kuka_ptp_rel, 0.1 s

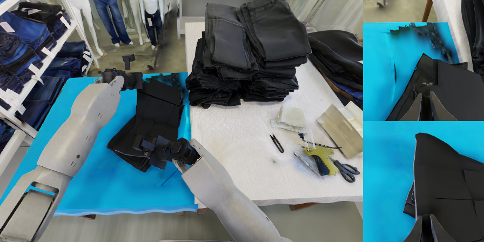R joints -6 -5 41 104 32 -43 50, 446 200 151, 29 69 -67, 96 -25 17, 9. L joints 30 34 -27 -83 62 48 -14, 768 254 215, 71 -25 -66, -17 -97 19, 9. Torso joints -227. Base. Head 0 55. Camera 160 60 775, 57 2 -82, 0 -100 -2

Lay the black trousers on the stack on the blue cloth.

R: PTP_REL {A1 -0.01, A2 1.26, A3 -0.13, A4 -1.81, A5 0.04, A6 1.09, A7 -1.16}
R: GRIP(0.0)
L: PTP_REL {A1 3.07, A2 0.05, A3 -3.01, A4 4.07, A5 -1.25, A6 -1.59, A7 3.95}
L: GRIP(0.0)
